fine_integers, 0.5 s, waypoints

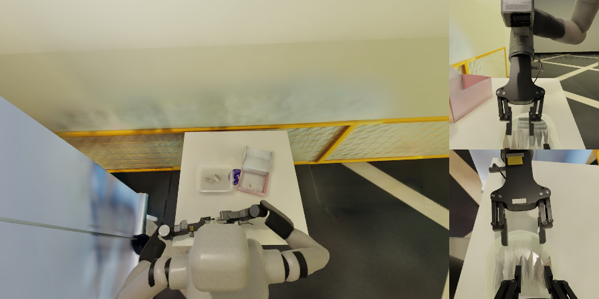R 216 12 73, -4 69 -72, 100 5 -1, 29. L 200 69 71, 13 -98 -14, -99 -13 -1, 45. Camera 39 -3 1227, 49 -1 -87, -5 -100 -1
21608,1208,7345,-17242,-18028,-6896,2892,20031,6930,7110,14106,-12438,12382,4536

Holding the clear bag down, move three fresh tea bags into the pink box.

21523,1345,7202,-17297,-17533,-6025,3002,20031,6932,7125,14101,-12432,12385,4468
